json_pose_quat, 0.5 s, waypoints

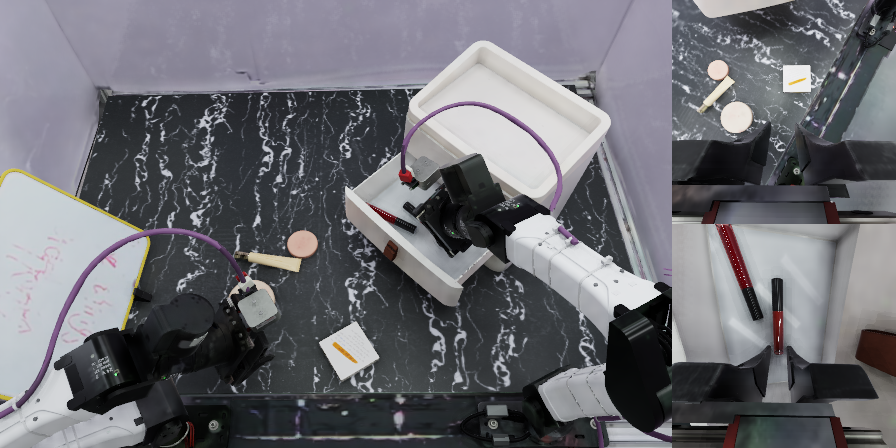R 301 -168 106, 52 26 -81, 65 -73 19, 26. L 97 135 139, 40 -70 -59, -87 -49 0, 39. Camera -180 0 950, 51 2 -86, 0 -100 -3
{"right": {"position": [0.301, -0.168, 0.106], "rotation": [0.019, -0.879, -0.366, -0.306], "gripper": 0.026}, "left": {"position": [0.097, 0.135, 0.139], "rotation": [0.228, 0.770, -0.448, 0.393], "gripper": 0.039}}

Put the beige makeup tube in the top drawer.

{"right": {"position": [0.300, -0.166, 0.180], "rotation": [0.012, -0.890, -0.350, -0.292]}, "left": {"position": [0.097, 0.135, 0.138], "gripper": 0.040}}
